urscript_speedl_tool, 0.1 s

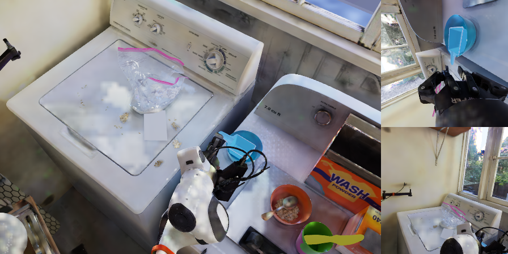R 81 851 499, 29 43 85, -32 88 -34, 35. Camera 934, 0 84 54, 100 0 0

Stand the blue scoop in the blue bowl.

speedl(in_tool([-0.032, -0.141, -0.096, 0.04, -0.01, 0.02]), a=5)
rq_move(33)
